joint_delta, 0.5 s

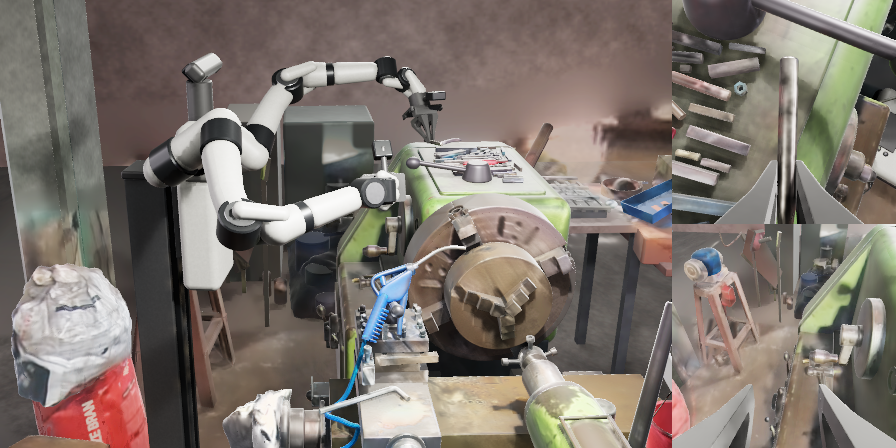R joints -33 49 -30 -117 44 13 -72, 397 18 58, -30 92 -26, 95 31 0, 36. L joints 36 133 55 -74 73 18 -81, 531 395 88, 29 -53 -80, -86 -50 2, 10. Camera 494 -1751 610, -10 93 -34, 99 11 0

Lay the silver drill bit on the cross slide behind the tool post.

R500500500500502500500499 L442271579304473579514490
